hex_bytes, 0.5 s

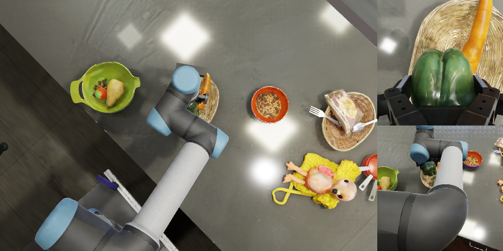R -5 1253 240, 0 100 0, 98 0 -17, 70. Camera 1367, 0 99 12, 100 0 0

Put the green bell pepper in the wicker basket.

8077FD8B6800800800A36
